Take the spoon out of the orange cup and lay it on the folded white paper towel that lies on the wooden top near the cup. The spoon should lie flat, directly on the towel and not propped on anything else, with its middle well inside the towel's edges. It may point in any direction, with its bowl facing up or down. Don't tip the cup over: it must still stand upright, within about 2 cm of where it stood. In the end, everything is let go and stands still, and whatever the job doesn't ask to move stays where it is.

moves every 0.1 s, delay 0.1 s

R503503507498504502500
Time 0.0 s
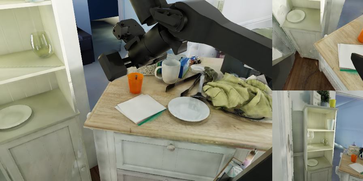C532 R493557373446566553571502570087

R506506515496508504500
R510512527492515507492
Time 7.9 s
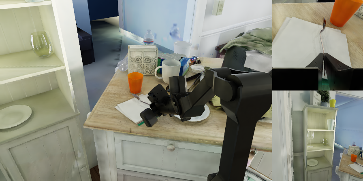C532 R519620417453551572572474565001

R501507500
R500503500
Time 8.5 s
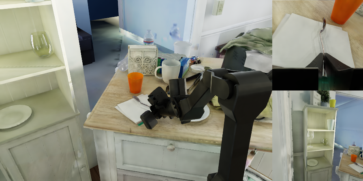C532 R519622417453551572572474565001

R500501500500500500520
R500500500500500500516
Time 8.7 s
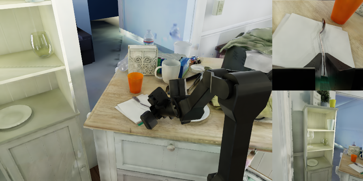C532 R519622417453550573572474565023

hold
hold
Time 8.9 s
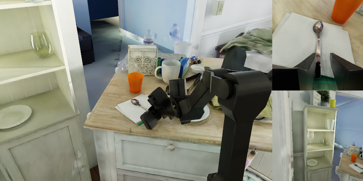C532 R519622417453550572572474565020

hold
hold
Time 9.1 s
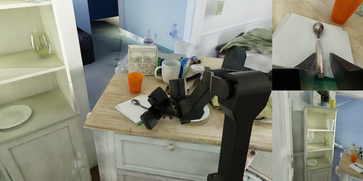C532 R519622417453550572572474565020

hold
R500496500500500500505
R500492499500500500505
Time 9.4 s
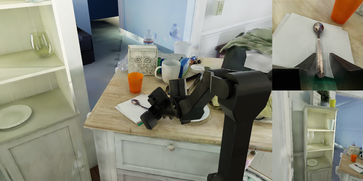C532 R519622417453550572572474565021

R501482497500500500518
R501474496500500500515
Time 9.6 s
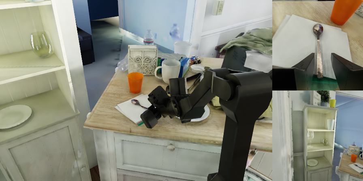C532 R519619416453551572572474565033

R503463491500500500531
R504457487500500500523
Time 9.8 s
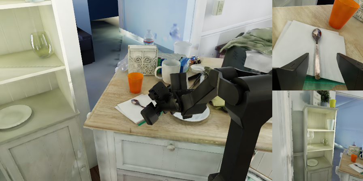C532 R520612415453550572572474565052

R505459486501500500514
R505466486
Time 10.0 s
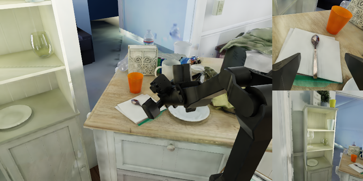C532 R521603412453550572572474565067

R504476489
R503483492
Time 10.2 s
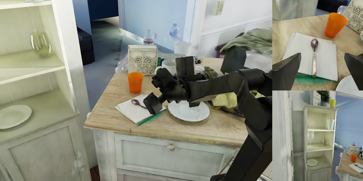C532 R521598409453550573572474565066

R501492496
R500497499
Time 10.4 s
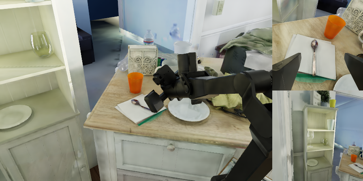C532 R522595409453550573572474565066

hold
hold
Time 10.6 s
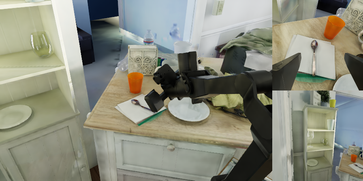C532 R522595409453550573572474565066

hold
hold
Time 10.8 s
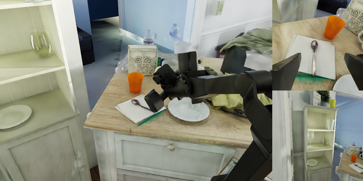C532 R522595409453550573572474565066

hold
hold
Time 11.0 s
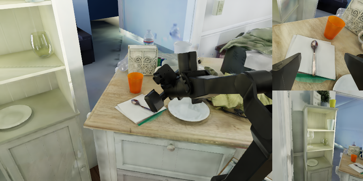C532 R522595409453550573572474565066

hold
hold
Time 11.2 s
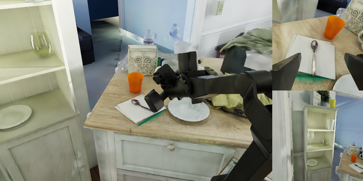C532 R522595409453550573572474565066

hold
hold
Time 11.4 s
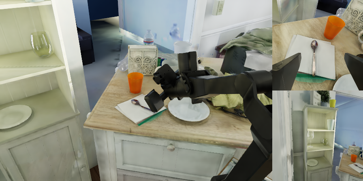C532 R522595409453550573572474565066

hold
hold
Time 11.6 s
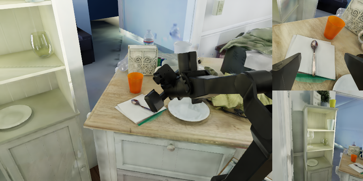C532 R522595409453550573572474565066

done
